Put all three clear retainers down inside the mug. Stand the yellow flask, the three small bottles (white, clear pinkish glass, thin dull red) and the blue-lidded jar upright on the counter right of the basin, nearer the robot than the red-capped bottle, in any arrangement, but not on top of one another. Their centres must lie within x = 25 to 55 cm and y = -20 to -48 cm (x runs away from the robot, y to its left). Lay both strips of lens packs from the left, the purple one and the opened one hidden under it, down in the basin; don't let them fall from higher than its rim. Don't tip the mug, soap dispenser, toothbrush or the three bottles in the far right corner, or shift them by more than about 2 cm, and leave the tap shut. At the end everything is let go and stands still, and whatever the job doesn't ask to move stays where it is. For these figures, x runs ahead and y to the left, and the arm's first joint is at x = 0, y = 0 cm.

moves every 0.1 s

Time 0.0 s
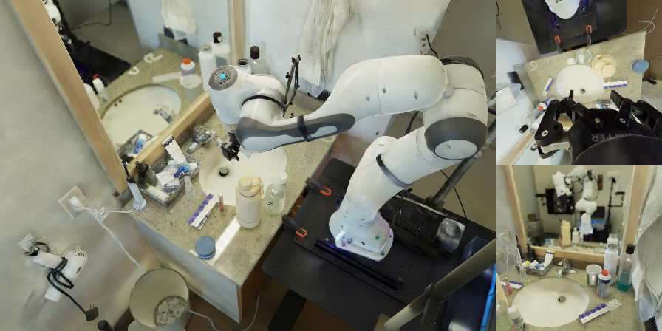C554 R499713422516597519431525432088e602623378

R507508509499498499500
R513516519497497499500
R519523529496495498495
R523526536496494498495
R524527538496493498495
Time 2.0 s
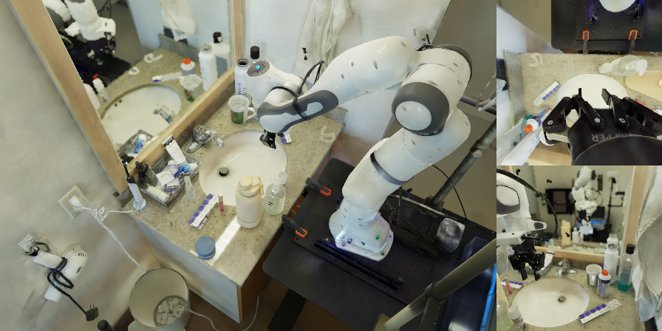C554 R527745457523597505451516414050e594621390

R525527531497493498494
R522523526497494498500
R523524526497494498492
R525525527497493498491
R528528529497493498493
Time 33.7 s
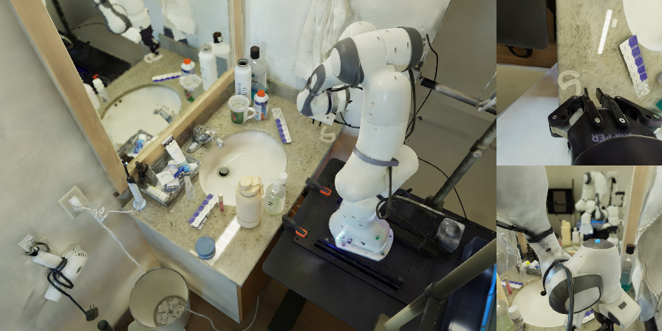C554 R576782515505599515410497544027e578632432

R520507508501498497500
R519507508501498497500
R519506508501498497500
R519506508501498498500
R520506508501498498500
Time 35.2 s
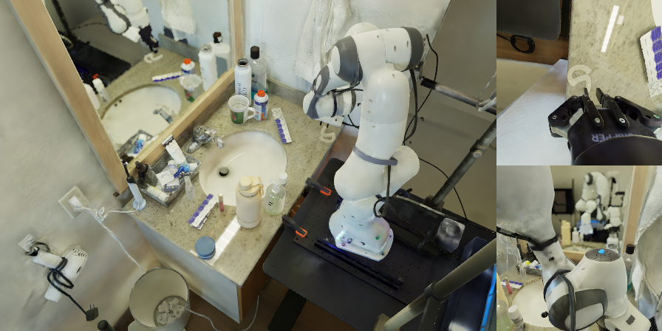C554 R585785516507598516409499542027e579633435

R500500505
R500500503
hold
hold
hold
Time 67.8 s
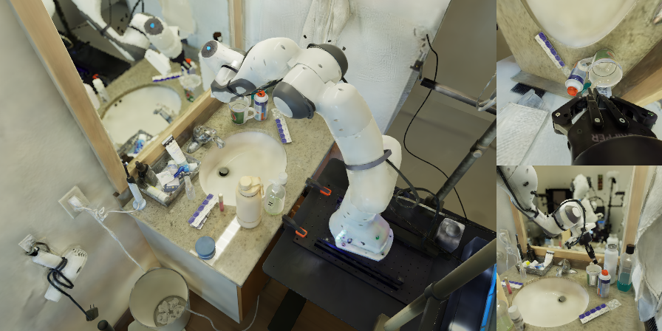C554 R497758537535587534409523534010e540649428

R491512499497496500490
R491511499497496500490
R492510499497497500490
R494507500
R496504500
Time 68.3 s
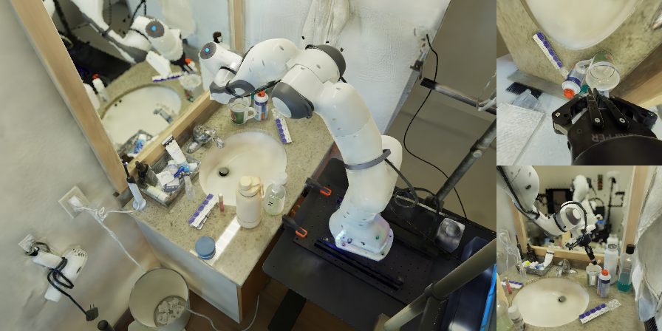C554 R495761537534588534408524530010e539651429

R498501499
R499500498
R499499497
R500499498
R500500498
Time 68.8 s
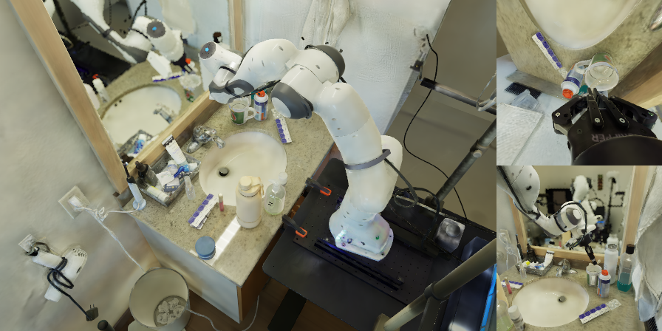C554 R495761537534588533408524530010e539651429

hold
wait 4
R501506499
R501513500
R501518500
R500522500
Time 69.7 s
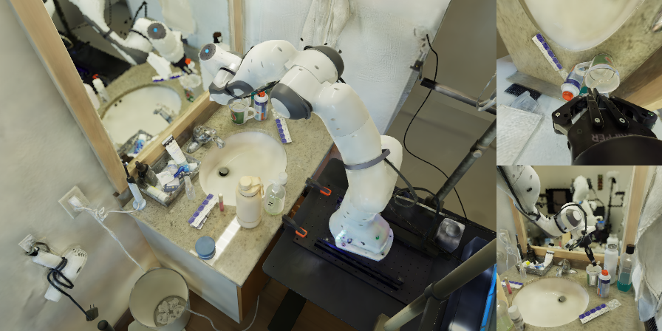C554 R495763536535588532408525530010e538652430

R498522501
R496521502
R494520504502500503490
R493520505503500503490
R493520506503501503490
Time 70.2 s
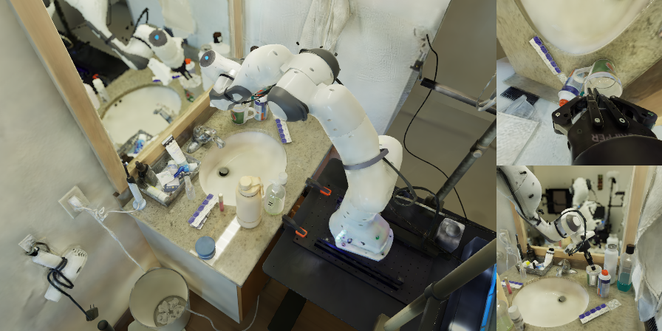C554 R495770535536588531408527529010e536655431

R494519506503501503490
R494517507503501503490
R494515508503501503490
R495513509503501503490
R494513509503501503490
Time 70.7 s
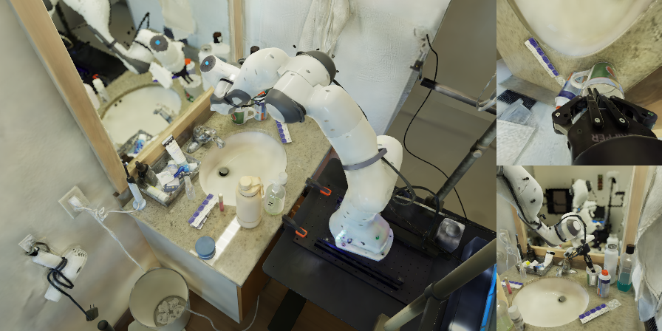C554 R495775535536588531408527529010e535657431

R494513509502501503490
R494511508502501503490
R494508508503500503490
R494506508503500503490
R494504507503500503490
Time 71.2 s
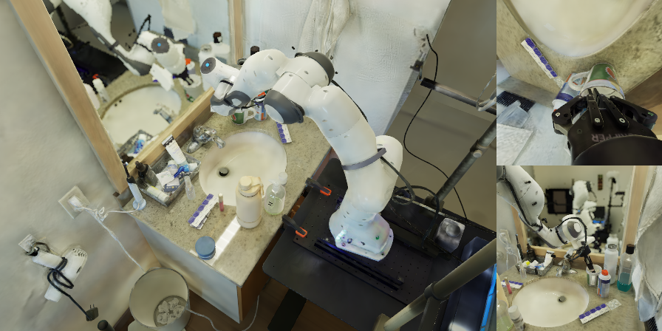C554 R495777535535588531408527529010e534659432

R495503507503500503490
R495503507503501503490
R497503505502501502490
R498503504
R499502502
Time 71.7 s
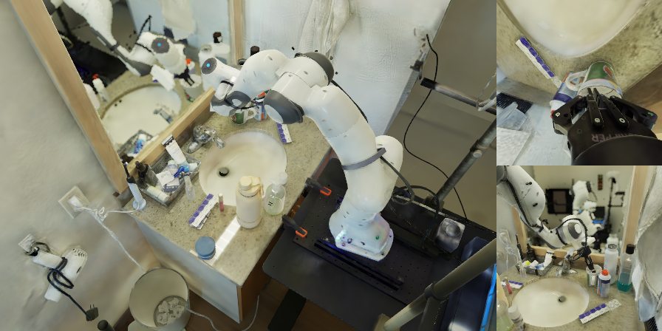C554 R494778537534588532408524530010e534660433

hold
hold
R500499501
R500498501
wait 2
R501499501500499500514
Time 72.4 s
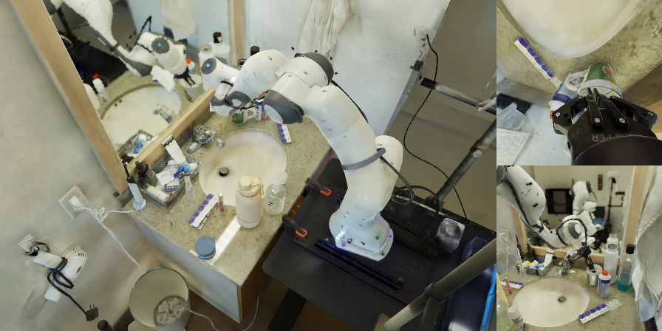C554 R494778537533588533408523531010e534660433

R501499501500499500505
R501499500500499500505
hold
hold
R500500498
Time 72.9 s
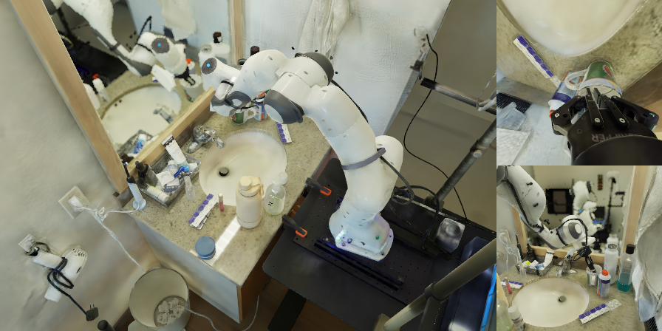C554 R494778537533588533408523530014e534659433

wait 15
R498491500
R495481501
R493468495
R493458489
R493461474498499499500
R492468460498498499500
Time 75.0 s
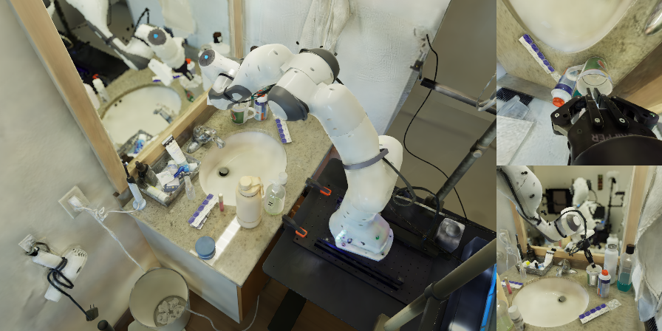C554 R490767536530589534406521528014e537654430

R492477450497497499500
R497487459497498499500
R498490458498499499506
R499491458498499500506
R496490454
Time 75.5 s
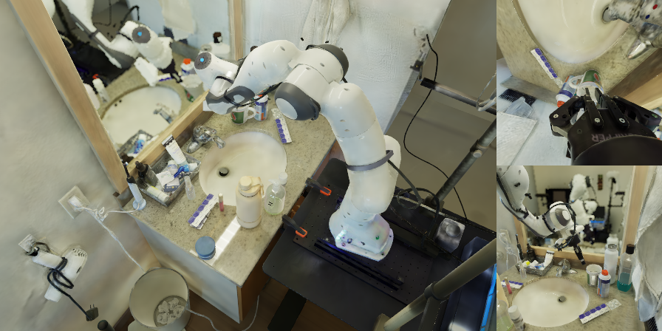C554 R486762521527590533405521521021e540646423

R497492463499500500500
R496492462499500501507
R496492460499500501507
R495492455499500501505
R496493465
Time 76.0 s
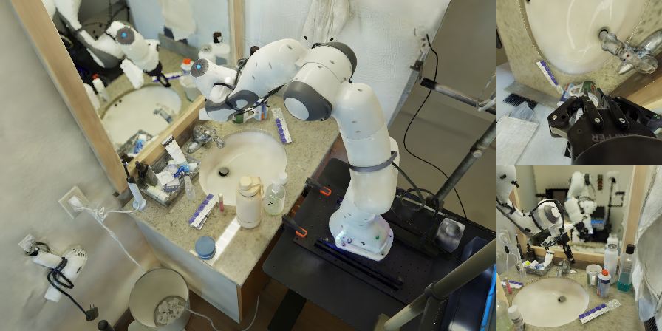C554 R482760506525592532403520517028e544640418

R496494463500500501508
R496495462500500501508
R494495456500499502505
R496496466
R495496465500500502507
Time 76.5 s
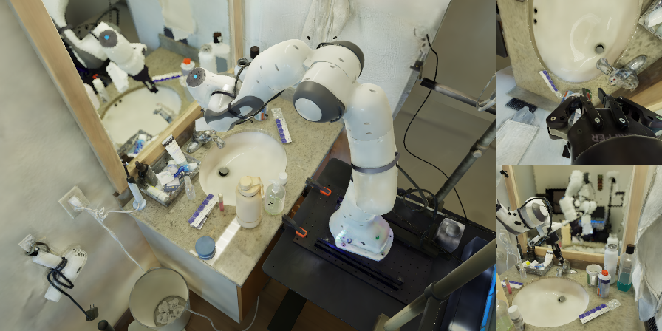C554 R479759492522592531403519512036e548636412

R494496463500500502507
R492497459500499503507
R494497468
R494498466500500502507
R494499464500500502507
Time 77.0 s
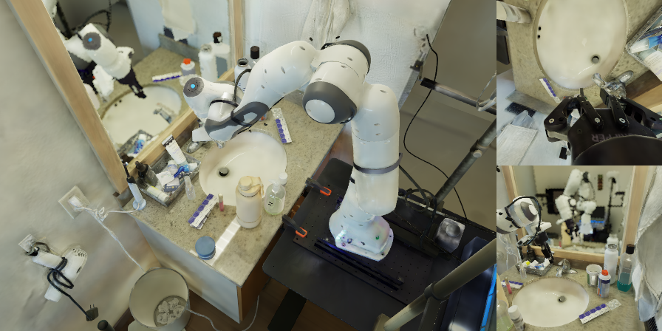C554 R475758478519593531402517508048e551633408

R492500459499499503505
R494500468
R494500467500500502508
R494501465500500502508
R492502460500500503507
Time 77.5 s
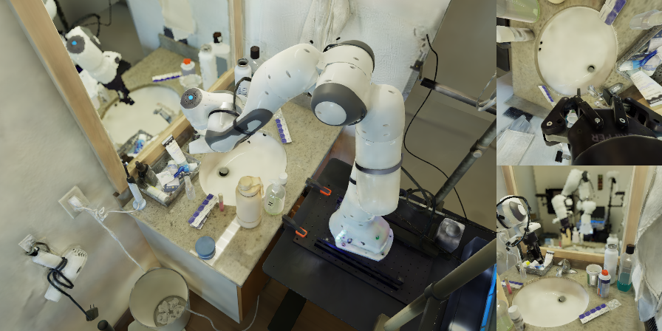C554 R472758464515594530401515503058e554631405

R494502469
R494502468500500502507
R494503466500500502507
R492504460499500503505
R494503469
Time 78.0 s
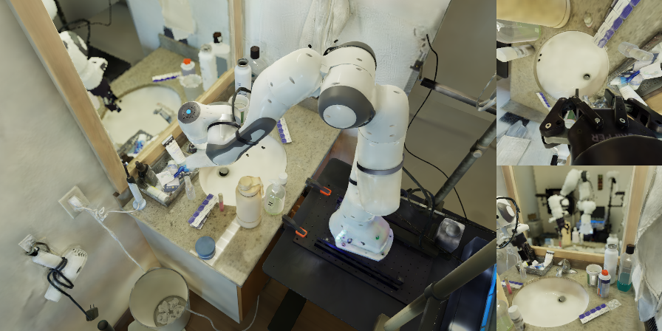C554 R469759449512595529401513498065e555629402

R495505468500501502508
R494506466499500502508
R493508460499500503505
R494506469
R495507467499501502515
